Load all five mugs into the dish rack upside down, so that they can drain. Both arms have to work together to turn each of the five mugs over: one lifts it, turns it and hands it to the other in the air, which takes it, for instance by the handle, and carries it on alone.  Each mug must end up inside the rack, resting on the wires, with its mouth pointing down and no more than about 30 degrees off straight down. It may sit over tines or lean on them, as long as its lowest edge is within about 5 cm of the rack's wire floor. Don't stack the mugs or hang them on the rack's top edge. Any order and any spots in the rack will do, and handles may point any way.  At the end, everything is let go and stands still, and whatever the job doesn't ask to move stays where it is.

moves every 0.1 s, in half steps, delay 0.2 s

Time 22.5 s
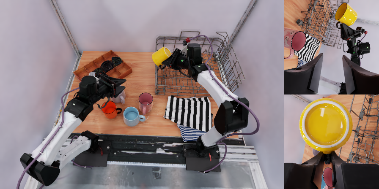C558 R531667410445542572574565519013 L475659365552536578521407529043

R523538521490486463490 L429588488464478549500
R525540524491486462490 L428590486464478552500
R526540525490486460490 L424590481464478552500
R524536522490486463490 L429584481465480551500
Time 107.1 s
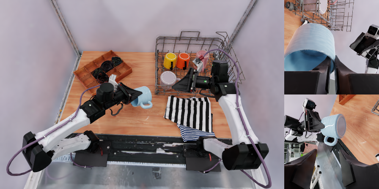C558 R536655357410527535539585535049 L498665357572525565529404504007

R482462479495526516500 L523354498558520444495
R495468506501522512500 L514348485554518448495
R505482526504518505500 L505346476550514453495
R505492526504514502500 L501356477545512457495
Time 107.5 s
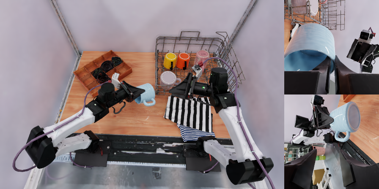C558 R532652348411524539535590525049 L502665360577513562520402496007

R500490517502514503500 L500368483545510457495
R489486508499520508500 L502368486550514453495
R480484500494522512500 L504372489555516450495
R478480494493522515500 L504380489553516451495
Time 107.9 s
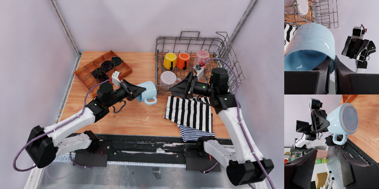C558 R532652350413525543535591520049 L503660359580504560513402489007

R484474502496522515500 L502384486552514452495
R488476511498524514500 L497378480549514452495
R488480514498522514500 L493374478550514450495
R488480511498522514500 L491376477550514450495
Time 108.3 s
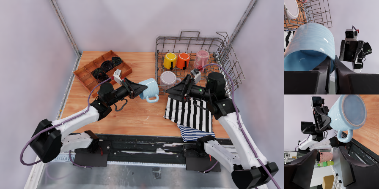C558 R528652347414524546532594511049 L506659362583493556505402481007

R491478512500520513500 L488384477548512454495
R495476514503518510500 L488390474545510460495
R497478517506516508500 L486392471540508463495
R500480517508512507500 L483396470537506465495
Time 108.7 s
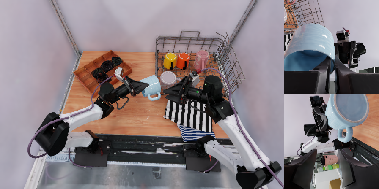C558 R525653346416524550529596503049 L507656363584483551496404473006

R502480513510510507500 L481402471533504468495
R503480510512508506500 L482408476532502469495
R503480510512506506500 L482412476529502471495
R503478508512504506500 L483414477529502471495
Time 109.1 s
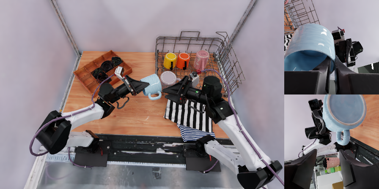C558 R525653347418524552528596500049 L507653362584478549493405470006

R502478506511504504500 L483418477528502474495
R502484503507502502500 L485424479527500475495
R502492503 L484434482525500479495
L487442485521500482495
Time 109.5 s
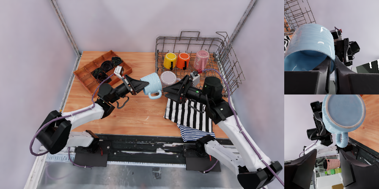C558 R525650348418520554526596505049 L507650361584473548488406467006

L489452486519500486495
L490462490514498489495
L492472493511498492495
L495480496506498495495
